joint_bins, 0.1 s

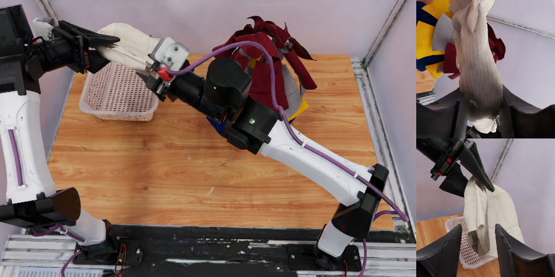R joints 59 96 105 1 -1 -22, 282 142 480, 49 86 16, 78 -52 37, 40. L joints 11 89 120 -63 46 -71, 352 230 464, 72 -60 -35, 33 -15 93, 31. Camera -161 -6 962, 50 3 -87, 3 -100 -2

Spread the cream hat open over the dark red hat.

128 130 131 127 128 128 118 128 128 128 128 128 128 59
